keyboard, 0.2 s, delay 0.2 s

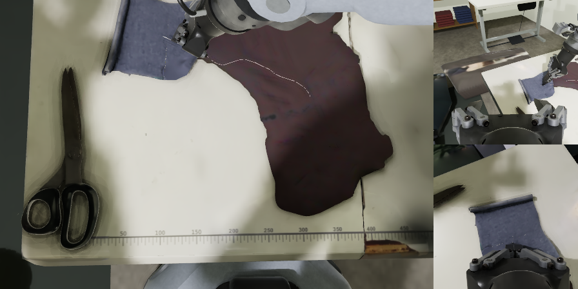R 10 703 292, -34 93 13, 38 1 93, 0. L -225 497 139, 33 58 75, 92 0 -40, 90. Camera 720, 10 98 19, 99 -10 0

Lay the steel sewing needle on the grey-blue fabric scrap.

R> s1 x1
